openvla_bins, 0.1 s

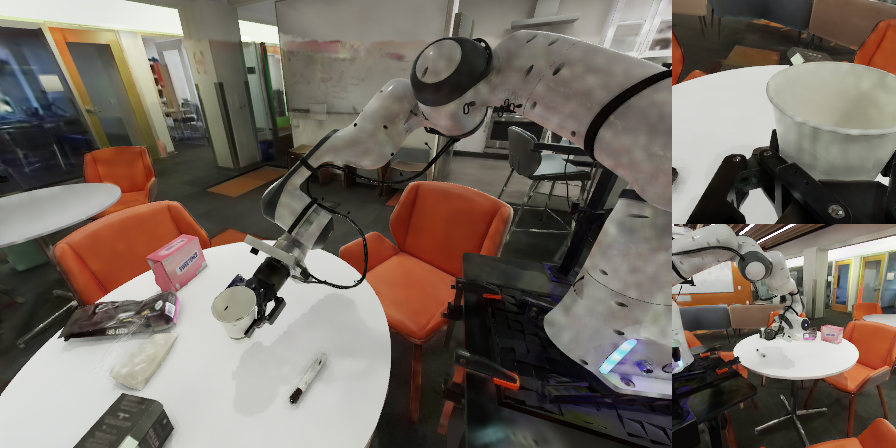R -223 221 584, -48 70 -52, -87 -34 35, 76. Camera 587, -4 -88 -48

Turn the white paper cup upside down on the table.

128 128 128 147 101 148 220
